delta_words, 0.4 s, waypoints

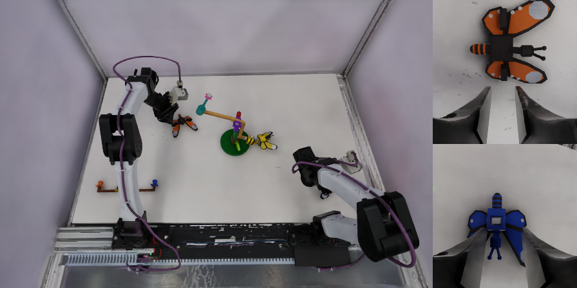R 391 918 336, 77 59 24, 32 -3 -95, 42. L -221 911 621, 50 86 11, 35 -8 -94, 27. Camera 968, -3 88 48, 100 3 0

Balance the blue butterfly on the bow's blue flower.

R right 11 down 7 away 13 tipaway 2 ccw 1 tipleft 1 open 1 L right 9 down 25 away 1 tipnear 1 close 1
